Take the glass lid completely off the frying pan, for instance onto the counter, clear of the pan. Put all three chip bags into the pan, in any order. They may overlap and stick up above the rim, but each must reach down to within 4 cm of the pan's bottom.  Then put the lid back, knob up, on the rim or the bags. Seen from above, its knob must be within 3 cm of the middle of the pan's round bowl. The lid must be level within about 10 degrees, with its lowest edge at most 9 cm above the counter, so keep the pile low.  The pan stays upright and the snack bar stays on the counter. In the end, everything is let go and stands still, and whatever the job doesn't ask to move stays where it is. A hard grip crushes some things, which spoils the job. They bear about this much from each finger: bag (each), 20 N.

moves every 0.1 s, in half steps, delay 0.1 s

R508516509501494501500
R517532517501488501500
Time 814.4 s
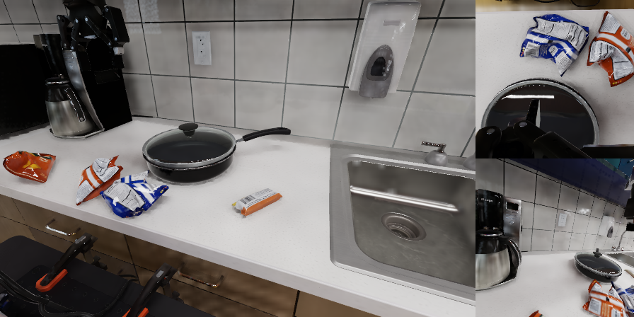C528 R431517377505599490406509533088e416425267

R531556529503480503500
R542574535503474503500
R549584537503472503500
R552588537503472503500
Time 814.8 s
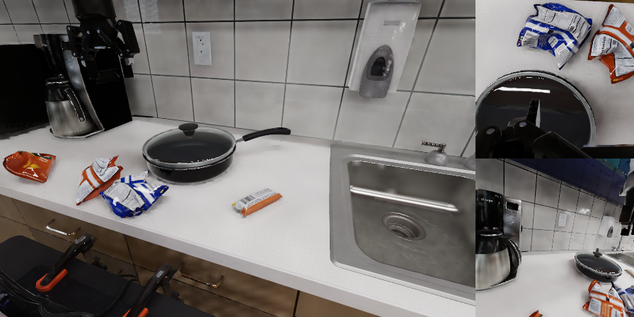C528 R433524381505600492403506525088e418425271

R553586539504470502500
R552582537504470502500
R553578539504470502500
R556574542504470502500
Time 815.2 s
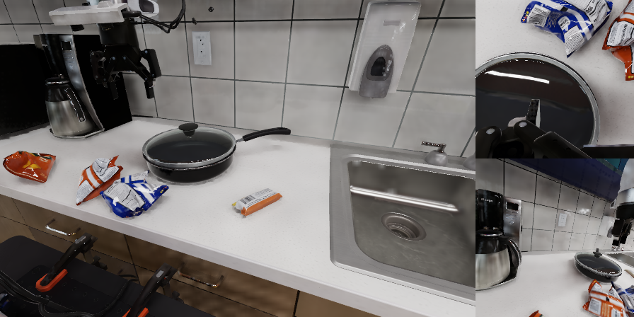C528 R440536387503600494401504512088e421425281

R561566547504470502500
R565558555504470502500
R569548562504470502500
R573542567503470503500
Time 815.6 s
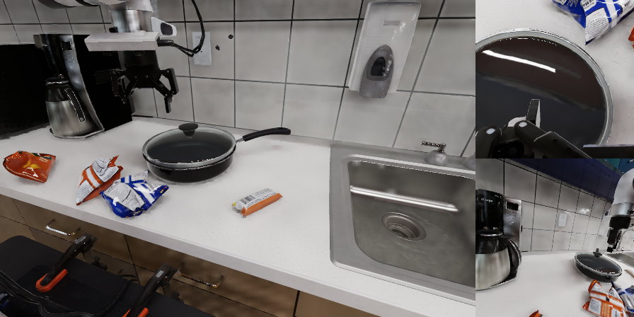C528 R447546393502600496400502498088e425426290

R571536568503472503500
R564532563503476503500
R555528556503480503500
R536520540501486501500
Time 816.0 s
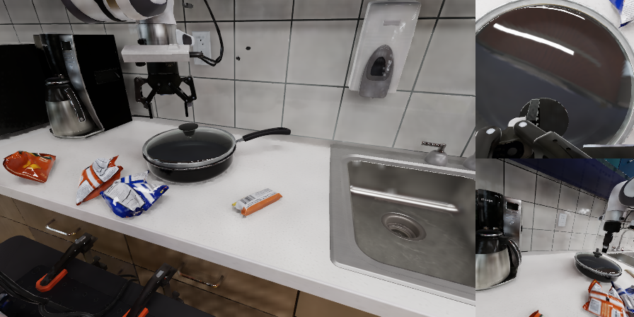C528 R456551401501600498401501486088e429428300

R529516533503488500500
R525512528504488502500
R525510526504488502500
R526510523503490503500
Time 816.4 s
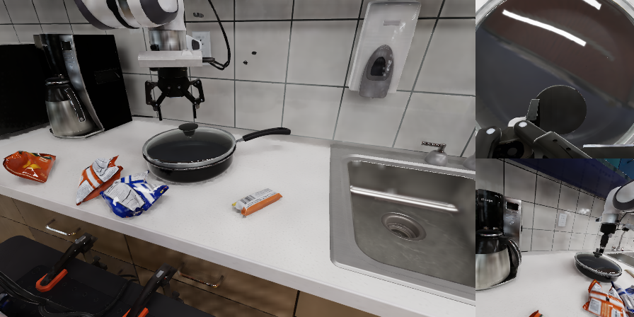C528 R460553406501600498402501480088e431430305

R524510521501492501500
R521510521503494503500
R519510521503494503500
R517510519503494503500
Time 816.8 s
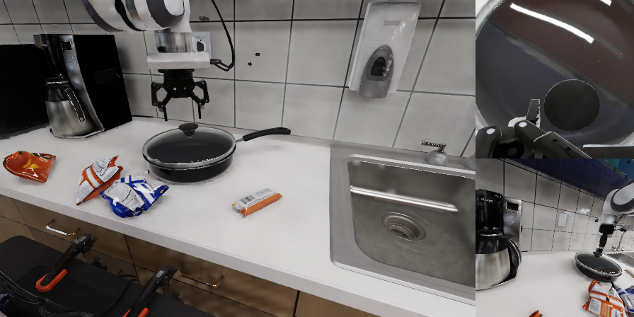C528 R463554408501600498403500477088e433431308

R513508515503494503500
R511504512
R508502509
R507502507
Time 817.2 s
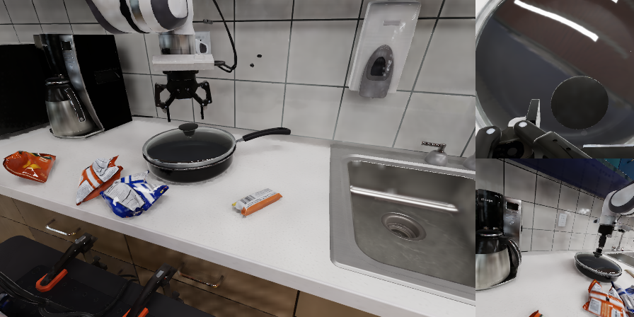C528 R464555409501600498403500475088e434432309

R505502506
R504502504
R504502504
R503502503
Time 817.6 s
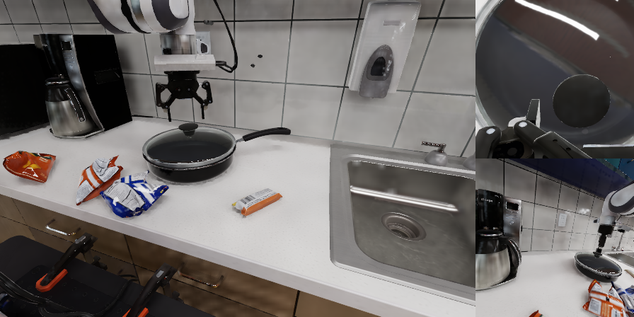C528 R464555410500600499403500474088e434432309

hold
hold
hold
hold
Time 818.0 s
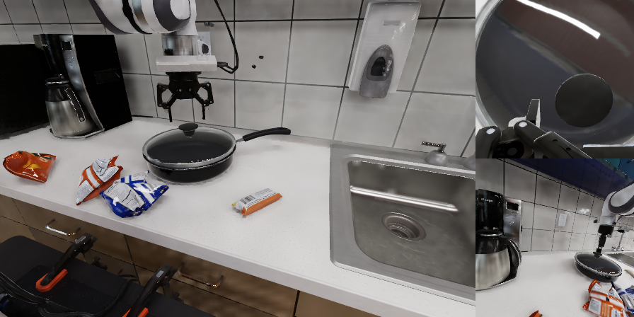C528 R465556410499600500403499474088e434433310

hold
R498514507
R498528513
R498544513
R498556510
R498552507
R497542505
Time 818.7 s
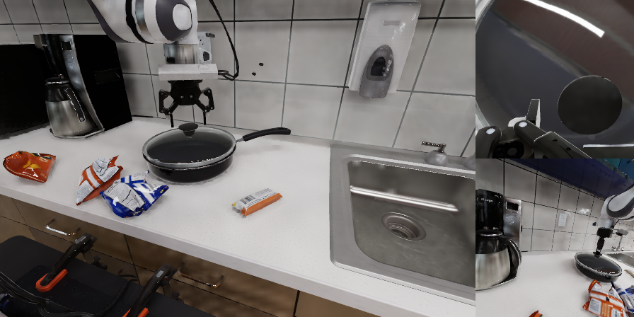C528 R465561411499600500403499474088e435434313

R497524503
R497508503
hold
R497496503
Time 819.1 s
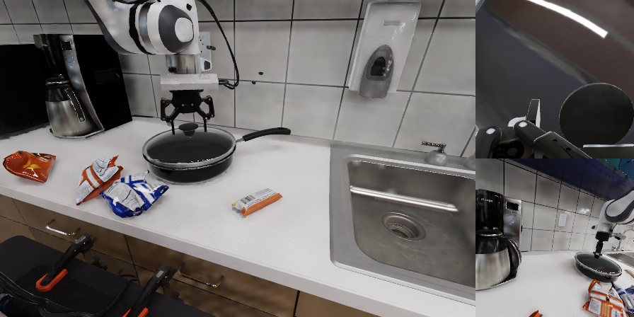C528 R465566412499600500403499474088e436436316

R497498500
R496498498
R496498498499500499460
R496498498499500499460
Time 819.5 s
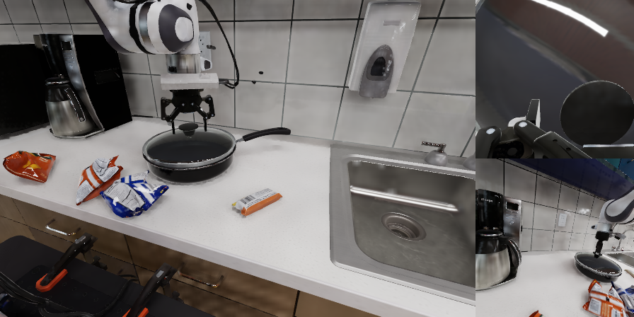C528 R465565412499600500403499474086e436436316

R496498498499500499460
R499498499499500499460
R500480497499500499460
R502464496499502499460
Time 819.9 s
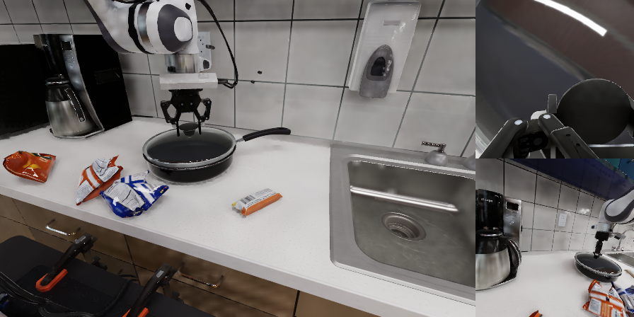C528 R464565412499600500404499473058e436436316

R502422496499502499460
R502382496499502499460
R503386497
R503408497
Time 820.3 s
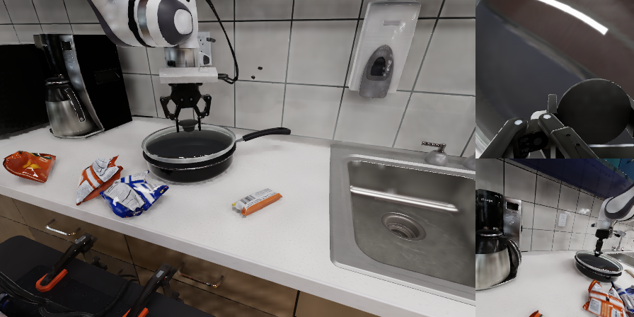C528 R465560412499600499404499473058e436435314

R500440494
R499466493
R499476493
R500476494
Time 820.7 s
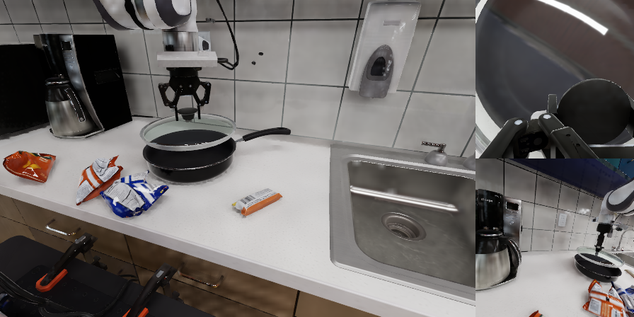C528 R465554412499600499404499473058e434433311

R499476496
R500478497
R500484497
R500492497
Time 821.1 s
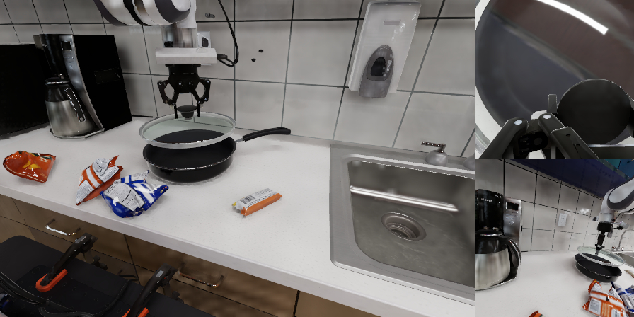C528 R465551412499600499403499474058e434432310

hold
R501506499
R501506499
R501506499
R484506506
R467504514
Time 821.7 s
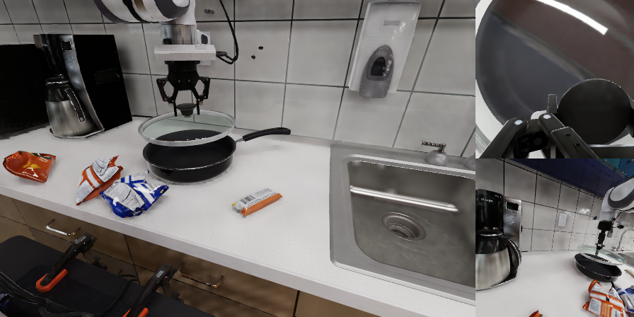C528 R464550412500600499403500474058e433432309

R440504526
R421504535
R417504539
R412504543
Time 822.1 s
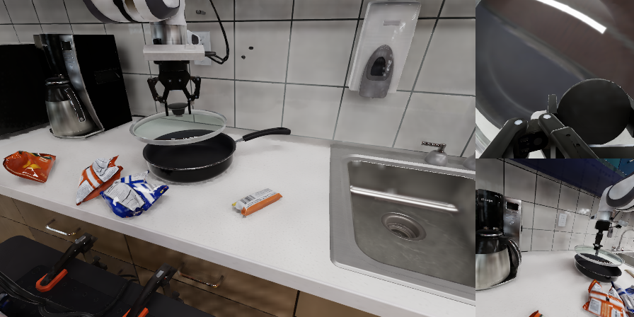C528 R456550414500600499403499474058e432432309

R416504548
R422504551
R422504553
R420506555
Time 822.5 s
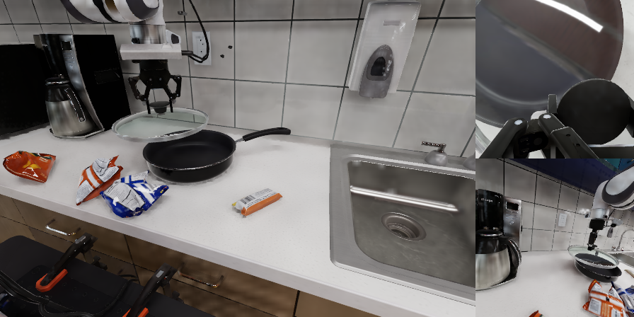C528 R443550418500600500403500474058e429432311

R422506553
R420506555
R416506556
R420506555
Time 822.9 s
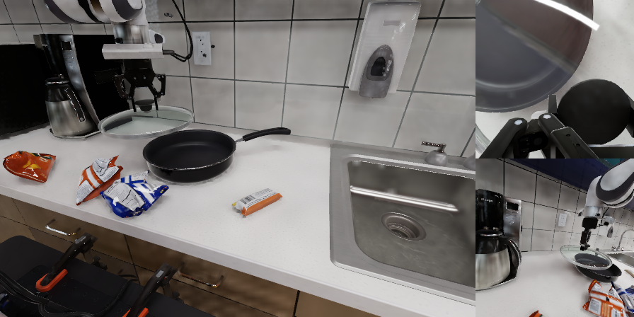C528 R430550423500600500403500474058e427434314

R417508555
R416508556
R420508555
R416508556
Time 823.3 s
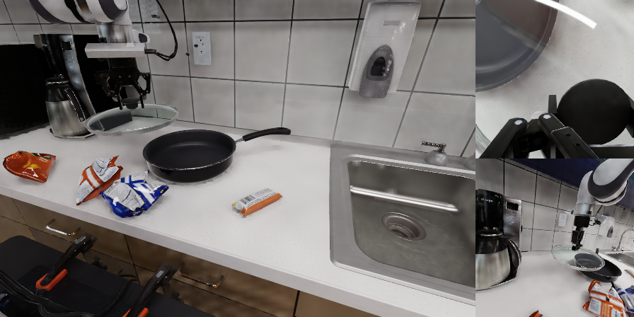C528 R417550428500600500403500474058e425436318

R414508557
R417510555
R416510556
R417512555
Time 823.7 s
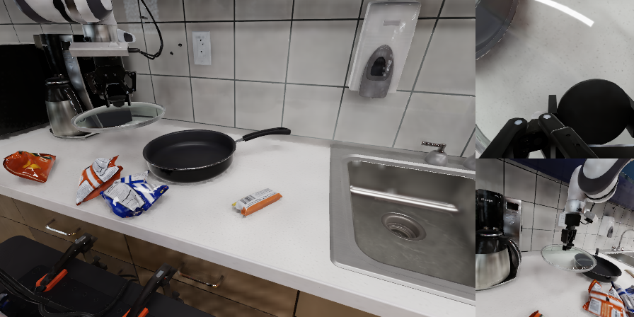C528 R405549433500600500403500474058e422439322

R417522555
R419532553
R433556549
R448578541
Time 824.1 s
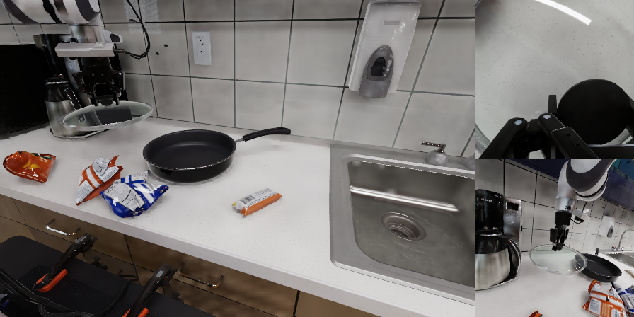C528 R393551438500600500403500474058e419443328

R470594532
R483604529
R491606526
R496606525
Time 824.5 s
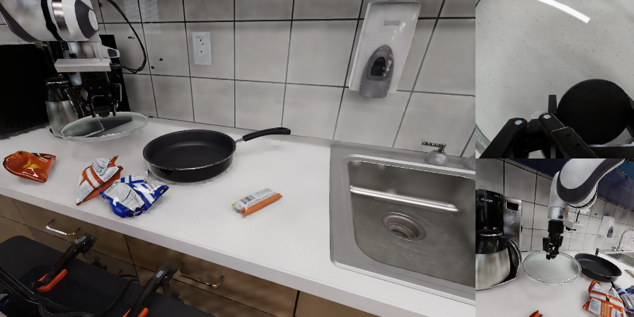C528 R388562440500600498403500474058e418448334

R496594522
R497584521
R497568521
R496554520
